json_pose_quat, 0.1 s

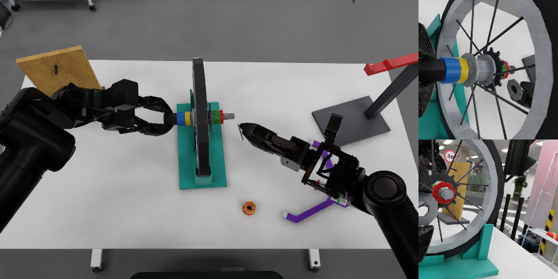R 519 -72 145, 52 84 -16, 10 -24 -97, 41. L 535 113 163, 24 -71 -67, -96 -8 -27, 28. Camera 154 26 861, 43 -2 -90, 1 -100 3
{"right": {"position": [0.519, -0.072, 0.145], "rotation": [0.603, -0.749, 0.129, -0.241], "gripper": 0.041}, "left": {"position": [0.535, 0.113, 0.163], "rotation": [0.173, 0.634, -0.657, 0.369], "gripper": 0.028}}

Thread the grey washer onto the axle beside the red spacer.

{"right": {"position": [0.554, -0.077, 0.163], "rotation": [0.636, -0.689, 0.283, -0.204], "gripper": 0.000}, "left": {"rotation": [0.173, 0.634, -0.657, 0.370], "gripper": 0.000}}
